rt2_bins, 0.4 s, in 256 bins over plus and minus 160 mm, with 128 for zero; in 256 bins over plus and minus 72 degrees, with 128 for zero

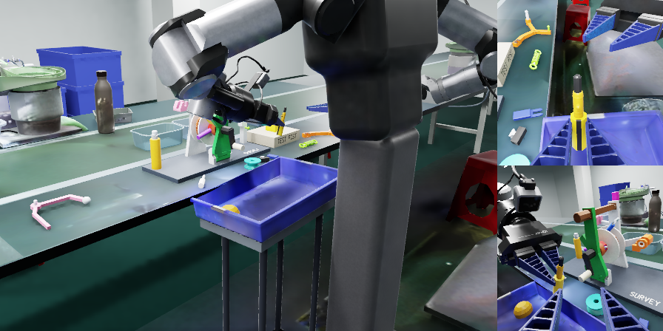R 203 -98 187, 70 71 2, 71 -70 -12, 39. L 237 1 152, -9 -92 -38, -99 7 8, 16. Camera -569 1004 473, 64 -69 -33, -73 -68 1

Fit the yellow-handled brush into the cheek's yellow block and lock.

0 128 128 128 128 128 128 158 130 87 169 104 128 137 255
